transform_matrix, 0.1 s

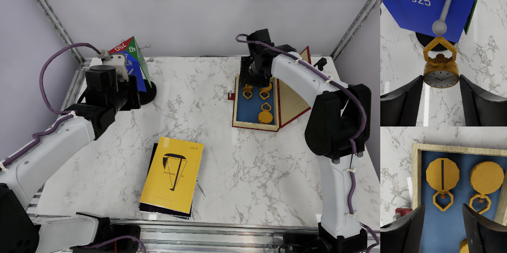R 540 -150 61, 54 -1 -84, -4 -100 -1, 52. L 406 269 159, 83 4 -56, 4 -100 -1, 51. Camera -3 24 704, 48 7 -87, 5 -100 -5
right matrix: 0.843 -0.036 0.537 0.540 -0.033 -0.999 -0.014 -0.150 0.537 -0.006 -0.843 0.061; gripper: 0.052
left matrix: 0.557 0.043 0.829 0.406 0.018 -0.999 0.040 0.269 0.830 -0.007 -0.557 0.159; gripper: 0.051

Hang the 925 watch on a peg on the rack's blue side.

right matrix: 0.848 -0.037 0.529 0.536 -0.032 -0.999 -0.019 -0.149 0.529 -0.001 -0.849 0.058; gripper: 0.051
left matrix: 0.520 0.043 0.853 0.414 0.017 -0.999 0.040 0.270 0.854 -0.007 -0.520 0.172; gripper: 0.038
